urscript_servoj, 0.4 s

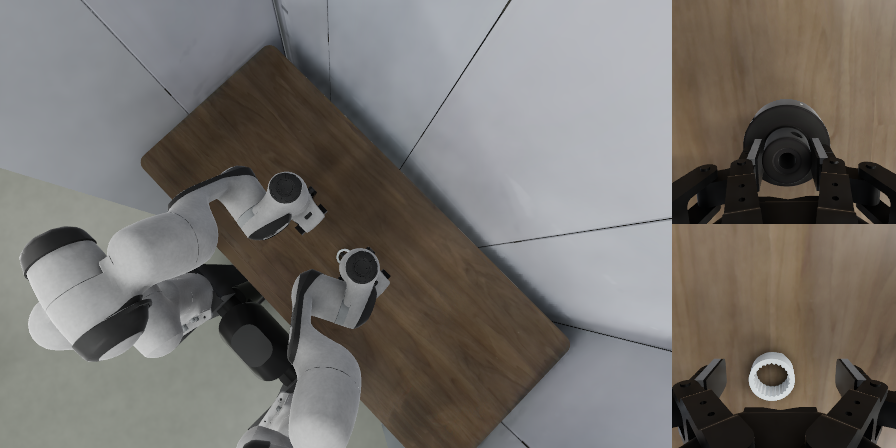R joints 17 7 9 -143 -1 149 70, 419 -39 95, -1 0 -100, -100 -4 1, 80. L joints -8 0 1 -151 0 150 38, 426 195 103, 0 0 -100, -100 1 0, 33. Camera 384 -1 1290, 7 7 -99, 72 -70 0
servoj([0.3045, 0.1158, 0.1613, -2.4929, -0.0157, 2.5950, 1.2195]) # right
rq_move(16) # right
servoj([-0.1473, -0.0070, 0.0174, -2.6333, 0.0063, 2.6261, 0.6616]) # left
rq_move(156) # left

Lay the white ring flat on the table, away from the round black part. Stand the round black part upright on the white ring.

servoj([0.2325, -0.1033, 0.1100, -2.6989, 0.0277, 2.5924, 1.0573]) # right
servoj([-0.2301, 0.0341, -0.0649, -2.5805, 0.0064, 2.6120, 0.4712]) # left
rq_move(255) # left
